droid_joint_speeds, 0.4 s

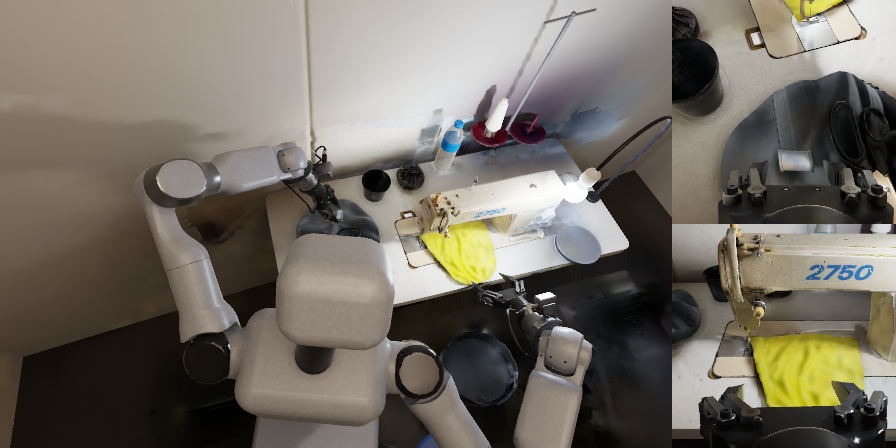R joints -131 53 110 122 49 -34 -52, 296 -457 922, 77 29 -58, 35 -94 0, 88. L joints 117 69 -71 -87 -85 17 42, 509 -16 858, 0 -47 -88, -100 -1 0, 58. Camera -149 -35 1943, 50 2 -87, 8 -100 3

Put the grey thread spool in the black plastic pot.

[0.00, 0.00, 0.00, 0.00, 0.00, 0.00, 0.00, 0.00, 0.06, 0.04, -0.01, 0.01, -0.01, 0.00, -0.07, 0.81]
